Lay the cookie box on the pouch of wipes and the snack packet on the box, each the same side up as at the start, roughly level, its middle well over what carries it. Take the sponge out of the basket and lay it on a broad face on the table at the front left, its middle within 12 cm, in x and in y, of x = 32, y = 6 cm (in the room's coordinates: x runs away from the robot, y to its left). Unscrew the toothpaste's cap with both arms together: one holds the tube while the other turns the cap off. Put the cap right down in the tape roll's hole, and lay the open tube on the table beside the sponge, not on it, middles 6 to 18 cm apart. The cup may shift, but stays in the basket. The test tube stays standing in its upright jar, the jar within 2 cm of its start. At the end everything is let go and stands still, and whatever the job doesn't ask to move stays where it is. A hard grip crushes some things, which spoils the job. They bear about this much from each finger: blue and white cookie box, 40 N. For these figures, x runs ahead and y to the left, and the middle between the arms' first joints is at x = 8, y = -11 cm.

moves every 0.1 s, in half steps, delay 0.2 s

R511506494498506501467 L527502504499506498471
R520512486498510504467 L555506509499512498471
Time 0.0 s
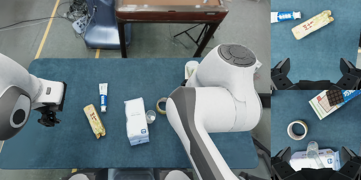C566 R545642294499600500503500400085e550559175 L422641289501600501503501400085e425559170

R527516480497512505471 L576508513500514497475
R526514481499512506481 L572506515500514497485
R524514482498514504491 L568506513499514496495
R515510490498508504500 L543502511497510497500
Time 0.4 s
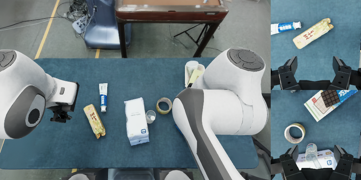C566 R550644291497600499496499400057e549559173 L433642291502600500494500400058e424558172

R517512489498508504500 L545504510499510498500
R523512484497514505500 L556504511500512497500
R533518477497516505500 L577508511499514496500
R521512485498510504500 L550506510497508497500
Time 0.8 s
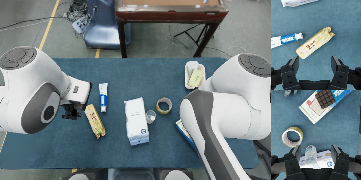C566 R554647288494600497488497401052e549560172 L444643292504600499485500401056e423556177

R518512487498510504500 L544504513499510498500
R523514484498514504500 L559502511500514497500
R532518479497516505500 L580508512499516496500
R520512486498508504500 L550506510499508496500
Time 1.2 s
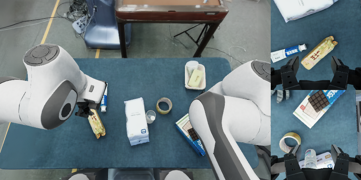C566 R560650284490599496477493403052e547561171 L458644294505600498474500403056e423554183

R518512487498508504500 L544504513500508497500
R526514484498514504500 L556504511500514497500
R533518477497516505500 L578508513497516497500
R524512485500510503500 L551506512497510497500
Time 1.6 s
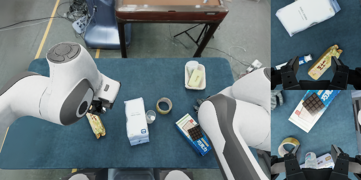C566 R564652281486599495470491405052e546561170 L468645296507600498467500406056e424552188

R521512488500510503500 L546502511500508497500
R526514484498514504500 L557502509500512497500
R533518477497514505500 L579508510497516497500
R523512486497508503500 L553508513497510497500
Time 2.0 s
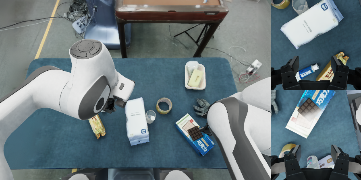C566 R569655278483598495461489409052e545561170 L479646298509600496459500409056e426551195

R521512488497510503500 L546504511499510496500
R524516485497514505500 L556504508500514497500
R535520479497516505500 L577510511497514497500
R524514488500508503500 L553510513499508498500
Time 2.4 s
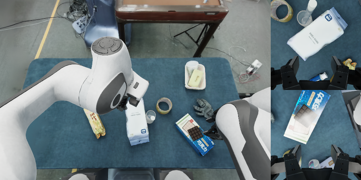C566 R574658274479598495453485413052e543561171 L491648300510599495450500413056e429550203

R521512488498508501500 L544510513499508498500
R526516484497514505500 L555512506500512497500
R533520477497516505500 L576520507500516497500
R524514488498510504500 L549516509499510498500
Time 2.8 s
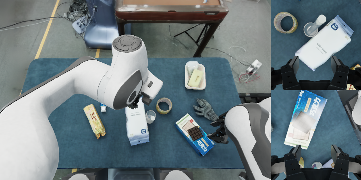C566 R579661271476597495446482418052e543560172 L503650302511599493443501418056e432551211

R521514488497508503500 L540516508499508498500
R526520484497512505500 L549522506499510498500
R536524478497516505500 L571534504499512498500
R524514485500510503500 L549526506499508498500
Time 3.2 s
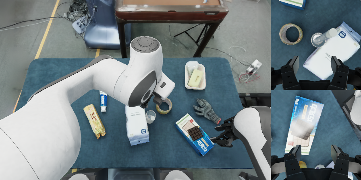C566 R584664267472596495439478424052e542559175 L515653303512599491436501423056e436552220

R521518485498508501500 L539522506502506499500
R526526481497512503500 L544530503502508499500
R532536473497516505500 L565546500500510497500
R523522484498510504500 L545534504499506498500
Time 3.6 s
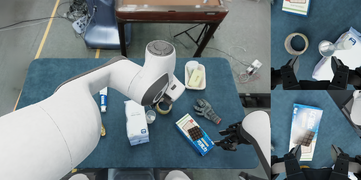C566 R590669263468595497432475431052e543557179 L527660303513599490430502428056e441555229

R517522486500508503500 L534530506500506500500
R519530482497510503500 L538534499500508500500
R525542474498512504500 L556554495499508498500
R517530483498506501500 L538542502
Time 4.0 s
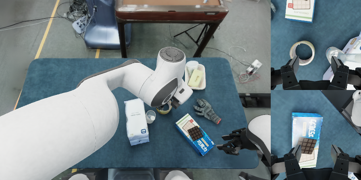C566 R593674259465594498428472437052e545556182 L534667303513599489427502432056e445558235

R513528487498504501500 L531534503502504499500
R510536484498506501500 L536538499502506499500
R515550477498508501500 L550558492499506498500
R510534484 L536546499
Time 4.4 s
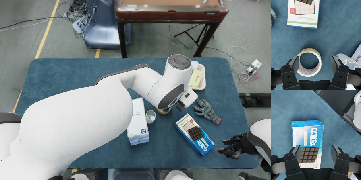C566 R597682255463593498425469442052e548554188 L544677302514598488424503436056e451564243

R504526489 L531534503500504500500
R502528490 L531532500502506499500
R501536486501502502500 L537546495
R502528490 L531540500500504500500
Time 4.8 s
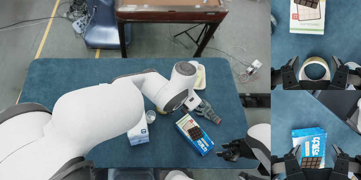C566 R598689251463593499424469443052e552552193 L551686301514598487421503438056e456569248

R503514497 L517518504
R502512499 L515512503
R500514497 L513516500500502500500
R499516496 L514520498
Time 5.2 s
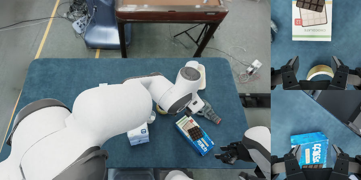C566 R598692250462593500423469444052e554552196 L556692301514598487420503440056e460574252

R499512498 L513514500
R500510500 L510512502
R502510499 L510512502502502499500
R500510497 L511514501
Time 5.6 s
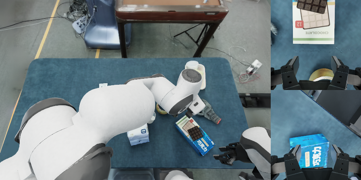C566 R598695249462593500423469444052e556552198 L558695301514598486420503441056e462576253

R500508497 L510512499
R500506500 L506506501
L503502503
hold
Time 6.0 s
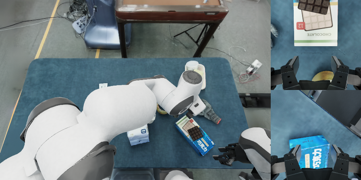C566 R598696248462593500423469444052e556551199 L560697300515598486419504442056e463577254

hold
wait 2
R502518499 L502520499
R502536499 L502538499
R502558496 L503558497
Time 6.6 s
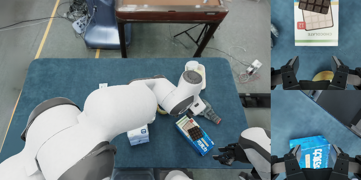C566 R598697249462593500423469444052e559551203 L560698301514598487419504442056e464579254

R500566497 L503564500
R502558499 L503554500
R503546500 L503546500
R494520515 L511520488
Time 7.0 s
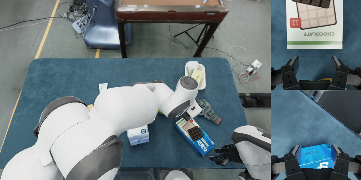C566 R598710247463593499423469444052e565552216 L560711300514598486419504441056e467583257

R485506526 L519504479
R477496532 L522494474
R477498529 L519498473
R478496521 L513498478
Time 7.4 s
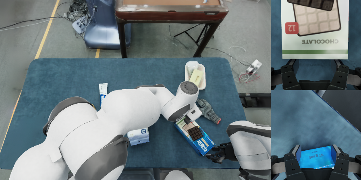C566 R597713250463593499423469444052e567553225 L562713297514598487419504441056e469586257

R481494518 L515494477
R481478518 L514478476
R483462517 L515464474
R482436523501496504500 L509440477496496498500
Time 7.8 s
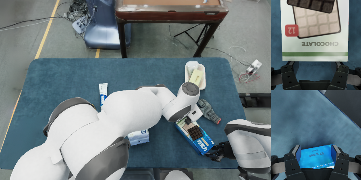C566 R596712251464593499423470444052e565553222 L562712298514598488419504441056e468584256

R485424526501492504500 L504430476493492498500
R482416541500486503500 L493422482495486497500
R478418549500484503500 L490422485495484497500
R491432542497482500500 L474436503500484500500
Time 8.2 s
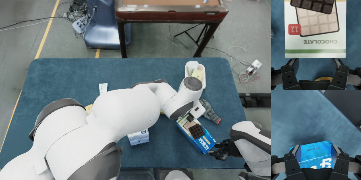C566 R596701255463593498426470440052e561551208 L561701298514598488422504438056e465579253

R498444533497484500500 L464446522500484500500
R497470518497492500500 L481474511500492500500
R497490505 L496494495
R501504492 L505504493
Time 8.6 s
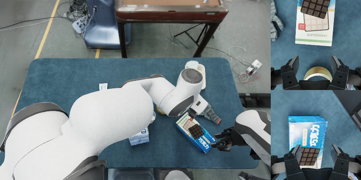C566 R593687265463593493434469431052e556551199 L556687300516598490430504429056e460571248

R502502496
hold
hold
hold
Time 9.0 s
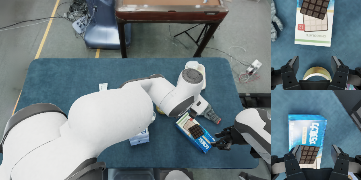C566 R593687264463593493434469432052e556551199 L557687299516598489430504429056e460571248

R512510483502504499494 L501518507500504500494
R524522467505506496494 L502534514500508500494
R536534452506508495500 L505546519499510498494
R536536452506508495500 L508544519499508498500
R530530462503506495500 L506532513500506500500
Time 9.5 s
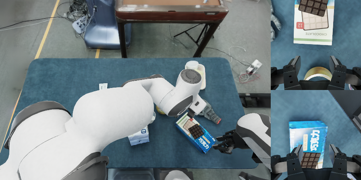C566 R597690259464593496431471433046e556551199 L557692301516598488427504432050e461573250

R524540470503506495500 L506538508
R518554475503504497500 L505548503500504500500
R507568486 L507558499
R501568504 L506556498
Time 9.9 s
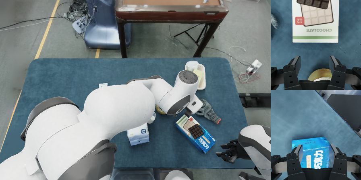C566 R603700250468595501427476437046e560552205 L558702303515598487424503435050e464579255

R493550519 L511536494
R493538516 L512522490
R496520511 L509512495
R499514506 L501512502
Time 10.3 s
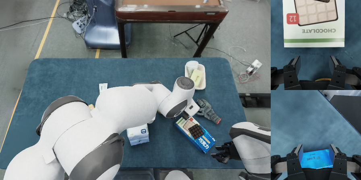C566 R602710251468595500427475436046e566553221 L559711301515598487424503436050e467584258

R501508504 L500510503
R498506507 L504508499
R493504511 L511504491
R490502516 L514502488
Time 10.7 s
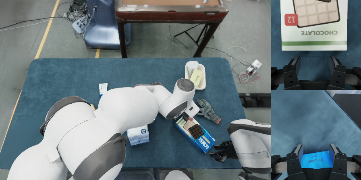C566 R602713252468595501427476436046e567554227 L559713301515598487424503436050e468585258

R485500520 L516500484
R485500520 L516500484
R490500513 L511500491
R486500514 L513500487
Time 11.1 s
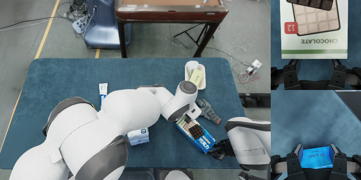C566 R600713254468595501427476436046e567554228 L562714298515598487424503436050e469586257

R481500518 L516500484
R481500518 L516500482
R481498518 L516498482
R481494518 L516496482
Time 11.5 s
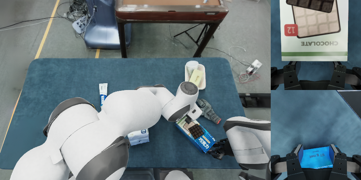C566 R600714255469595501426477437046e566554228 L562714298514598488424503435050e469586257

R481488518 L516488482
R481480518 L516482479
R482482515 L518484477
R482490513 L516492476
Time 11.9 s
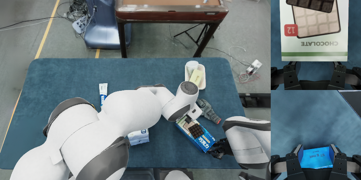C566 R600713255470595500426477437046e566554227 L562712299514598488424504435050e469585256

R483496514 L516500476
R484496516 L518498477
R484496516 L518498477
R484496516 L518498477
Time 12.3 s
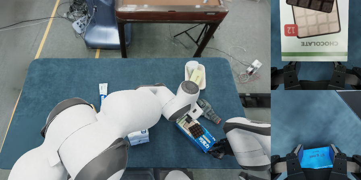C566 R599712255469595500426476437046e565553223 L561712299514598488424503436050e469584256

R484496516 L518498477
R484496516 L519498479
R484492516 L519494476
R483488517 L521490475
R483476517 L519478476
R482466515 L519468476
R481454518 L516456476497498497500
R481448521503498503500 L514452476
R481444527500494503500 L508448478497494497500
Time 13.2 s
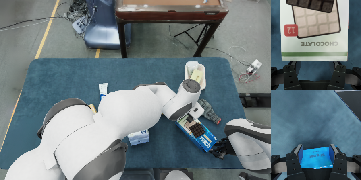C566 R600707256469595501426477436046e563552215 L562706300514598489424504435050e467582254

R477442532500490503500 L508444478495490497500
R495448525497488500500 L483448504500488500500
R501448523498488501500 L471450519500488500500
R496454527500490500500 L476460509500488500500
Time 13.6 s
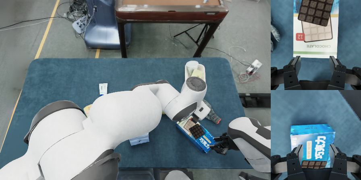C566 R597697261469595500430477432046e559551203 L563696297516598489428504431050e465577251

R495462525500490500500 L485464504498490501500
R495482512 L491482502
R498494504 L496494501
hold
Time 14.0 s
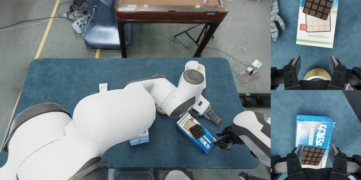C566 R596688266469595497436477427046e557552198 L558688300516598490433503426050e461572248

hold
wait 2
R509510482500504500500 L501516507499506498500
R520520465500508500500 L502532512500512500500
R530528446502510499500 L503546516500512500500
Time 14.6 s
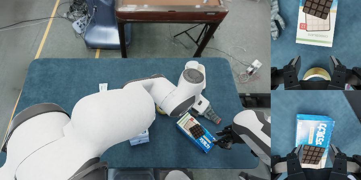C566 R596688266468595497436476427046e557552198 L558688300516598490433503426050e461572248

R532530445503512497500 L504544515502512499500
R527526454503510497500 L503534513502510499500
R521540462502506499500 L502540509500506500500
R517552470499506498500 L504548505
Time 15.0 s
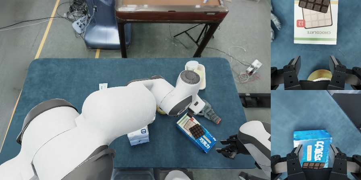C566 R602694255469595501430477433046e558552199 L558697302516598488426504432050e463577253

R508566485 L506556498
R498566504 L506554498
R491552518 L509538495
R491540518 L511524494
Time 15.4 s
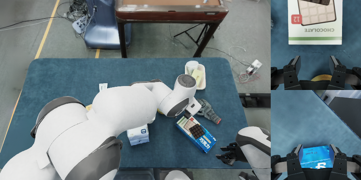C566 R605705250469595501427477436046e563552210 L559707302516598487425503434050e466582256

R497520513 L507512496
R501514504 L503512500
R500508503 L501512502
R497508505 L503510500
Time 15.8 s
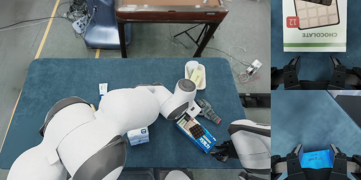C566 R603712252470595501427478435046e567553225 L560712301516598487425504434050e468585257

R492506512 L509504492
R488502517 L513500487
R484500521 L517500483
R484500521 L516500484
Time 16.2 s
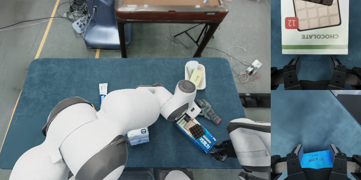C566 R602713253469595501427478435046e567554228 L561714299516598487425504434050e469586257

R486500514 L512502490
R483498517 L516502484
R478498521 L519502479
R476498525 L521502475
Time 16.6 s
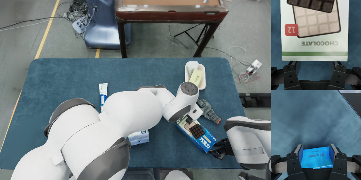C566 R601713255470595501427478435046e566554229 L563714298515598488425504434050e470586256

R476496525 L521498475
R475494523 L521496475
R475486523 L521490475
R477480522 L519484473
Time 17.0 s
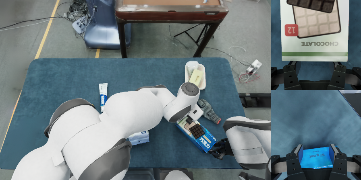C566 R601714255471596501427479435046e566554228 L563714298515598489425504434050e470586256

R478482521 L523484471
R478490518502500506500 L521492469
R478494518 L521498469
R478494518 L523498471
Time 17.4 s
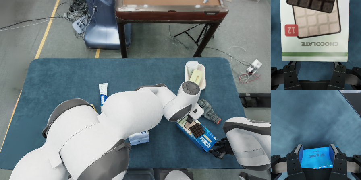C566 R601712256471596501427479435046e566553225 L562712299514598490425504434050e470585255

R480494519 L523498471
R480494519 L523498471
R480494519 L523498471
R480494519 L523498471
R480490519 L523494471
R481486518 L521490472
R481478518 L521482472
R480474517 L521476472
R479472515 L520474471
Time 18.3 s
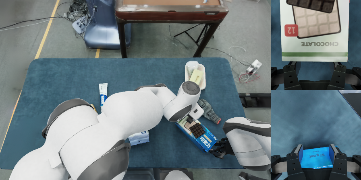C566 R601711256471596501427479435046e565553223 L562711299514598490425504434050e469584255

R479470515 L520474471
R479468515 L520472471
R478464518503498503500 L520468471
R478464521 L517466473
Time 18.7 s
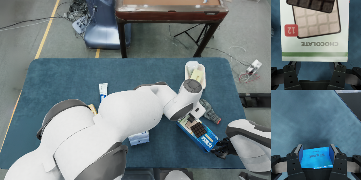C566 R601706256471596501427479435046e564552214 L562706299514598490425504434050e468582254

R478464524501494504500 L515466474496498498500
R478464526500492503500 L512466474495496497500
R479462528500492503500 L514464476496494495500
R476460530501492502500 L509464477496492495500
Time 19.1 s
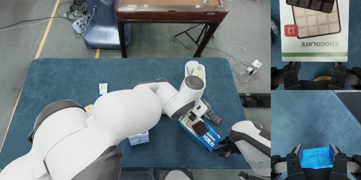C566 R601700257471596501428479434046e561551205 L561700300514598490426504433050e466578252

R474460532501490504500 L508464478496492498500
R474464535501490504500 L509466480496492498500
R474466535501490504500 L510466481497492497500
R474472532501490502500 L512472480497492497500
